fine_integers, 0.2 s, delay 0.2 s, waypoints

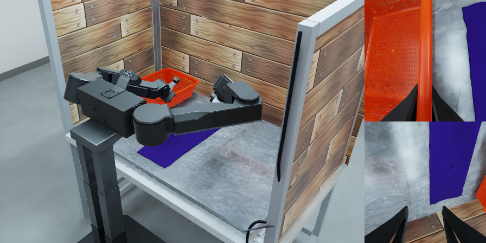R 505 -152 225, 16 28 -95, 7 95 30, 49. L 568 226 113, 57 22 -80, -3 -96 -28, 15. Camera -787 -993 1208, 64 53 -56, 64 -77 0
50514,-15217,22546,1377,29582,4430,4933,56813,22629,11309,-27466,1560,-8470,1549

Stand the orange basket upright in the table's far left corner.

50499,-15235,22594,1327,29563,4348,4976,56943,22695,10485,-27536,1744,-8429,0
